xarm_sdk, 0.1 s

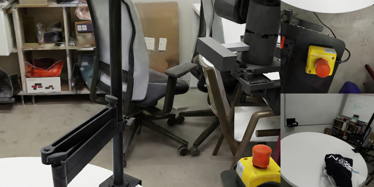R 283 10 203, 9 1 -100, 99 -8 9, 70. Camera -263 527 523, 84 -38 -39, -42 -91 0
arm.set_servo_cartesian([283.0, 9.9, 203.3, 175.1, -1.1, 85.2])
arm.set_gripper_position(800)

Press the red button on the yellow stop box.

arm.set_servo_cartesian([280.6, 9.4, 217.8, 174.5, -0.4, 85.7])
arm.set_gripper_position(847)
